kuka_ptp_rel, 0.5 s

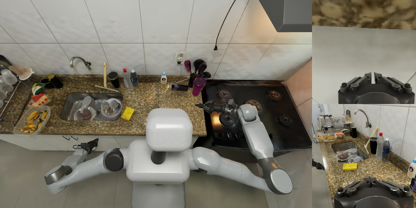R joints 14 -20 -39 115 75 -17 -62, 368 -251 347, 38 82 -42, 91 -42 0, 0. L joints 116 -22 -35 -81 -70 -9 13, 283 567 -156, 70 -7 -71, -1 -100 9, 9. Camera -162 -4 1275, 50 2 -87, 2 -100 -1

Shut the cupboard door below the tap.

L: PTP_REL {A1 17.21, A2 -9.40, A3 -17.87, A4 -11.57, A5 4.86, A6 3.59, A7 -9.91}
L: GRIP(10.0)
